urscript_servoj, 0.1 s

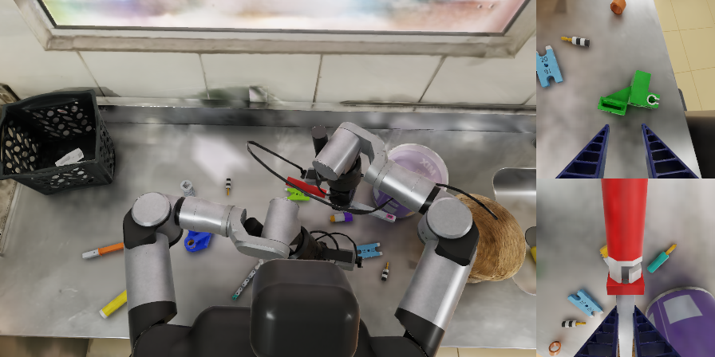R joints -99 -51 79 -83 -95 97 -105, 412 -195 109, -5 -17 -98, 94 -34 1, 16. L joints -86 35 -64 -117 -89 -62 -93, 191 -138 121, -22 -55 -81, -97 17 15, 37. Camera 7 32 1181, 40 0 -92, 3 -100 1
servoj([-1.7313, -0.8915, 1.3853, -1.4475, -1.6559, 1.6901, -1.8363]) # right
rq_move(215) # right
servoj([-1.5075, 0.6158, -1.1255, -2.0488, -1.5596, -1.0860, -1.6236]) # left
rq_move(164) # left

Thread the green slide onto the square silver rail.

servoj([-1.7307, -0.8893, 1.3873, -1.4412, -1.6572, 1.6911, -1.8353]) # right
rq_move(255) # right
servoj([-1.5632, 0.4292, -1.2108, -1.9945, -1.6788, -1.0914, -1.5881]) # left
rq_move(163) # left
